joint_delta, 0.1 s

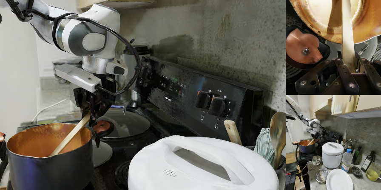R joints 26 19 13 -102 11 119 -8, 468 430 198, -17 18 -97, -61 75 25, 27. Camera 369 -399 494, 31 92 -25, 95 -32 0

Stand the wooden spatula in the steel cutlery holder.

R501500500515498485504473
